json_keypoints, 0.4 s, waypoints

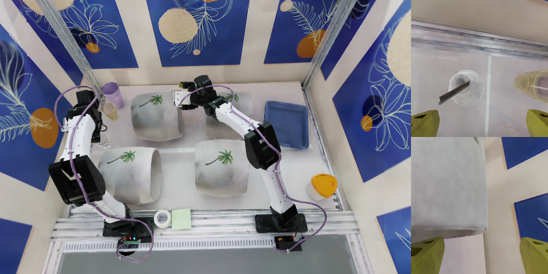R 529 92 204, 58 70 -41, 65 -9 76, 63. L 368 464 187, 30 45 -84, 93 6 36, 70. Camera -153 -22 988, 50 1 -86, -2 -100 -2
{"right": {"points": [459.8, 8.0, 253.6, 502.2, 96.0, 172.6, 556.1, 88.7, 235.3]}, "left": {"points": [331.6, 410.3, 288.2, 409.5, 466.7, 203.4, 325.6, 461.7, 170.9]}}

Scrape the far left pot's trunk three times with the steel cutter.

{"right": {"points": [459.8, 8.0, 253.8, 502.1, 96.1, 172.6, 556.4, 88.7, 235.8]}, "left": {"points": [334.5, 407.0, 260.0, 402.6, 478.3, 177.9, 320.1, 460.6, 144.3]}}
